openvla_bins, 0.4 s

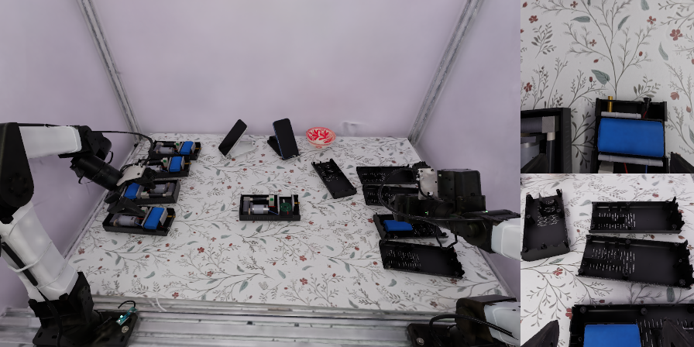R 392 79 707, -2 -6 100, 100 -2 2, 81. L -324 72 749, 61 56 56, -4 73 -68, 93. Camera 643, -1 -74 -67

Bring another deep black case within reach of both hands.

128 128 128 128 128 128 216 112 135 132 129 126 132 255
